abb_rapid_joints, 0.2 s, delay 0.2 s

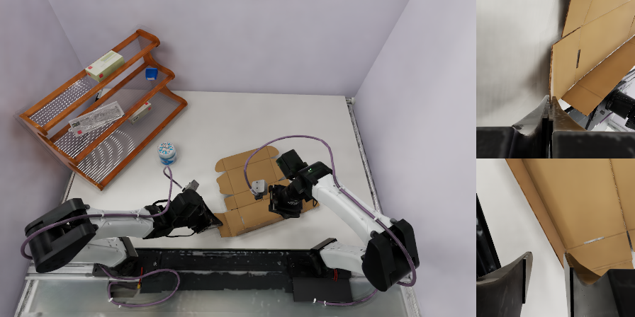R joints 30 70 49 -62 -17 -55, 156 -191 89, -3 32 -95, 100 -7 -5, 34. L joints -56 73 18 12 2 -79, 133 23 37, 37 -64 -67, 22 -65 73, 1. Camera -184 1 969, 52 -4 -85, 0 -100 5
T_ROB_R: MoveAbsJ [29.8,69.5,48.9,-61.5,-16.8,-54.9], vmax, fine, tool0;
T_ROB_R: g_MoveTo 34.2;
T_ROB_L: MoveAbsJ [-56.1,73.1,18.5,11.8,2.1,-79.3], vmax, fine, tool0;
T_ROB_L: g_MoveTo 1.0;

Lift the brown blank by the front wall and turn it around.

T_ROB_R: MoveAbsJ [33.1,72.4,52.7,-56.7,-8.6,-28.0], vmax, fine, tool0;
T_ROB_R: g_MoveTo 34.0;
T_ROB_L: MoveAbsJ [-61.6,71.2,17.4,10.7,-8.4,-89.7], vmax, fine, tool0;
T_ROB_L: g_MoveTo 0.0;
